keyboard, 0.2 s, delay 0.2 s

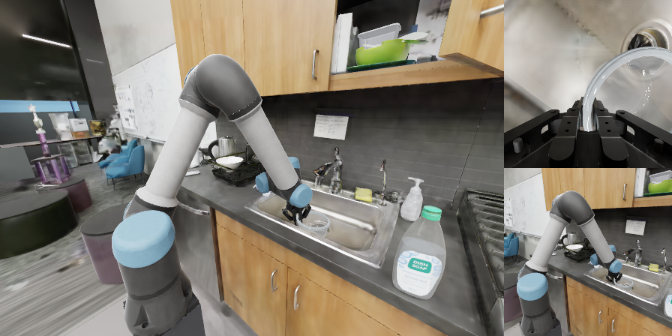R 194 496 718, 17 99 0, 99 -17 2, 8. Camera 568, -1 31 95, 100 3 0

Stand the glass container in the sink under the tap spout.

> f5 x8
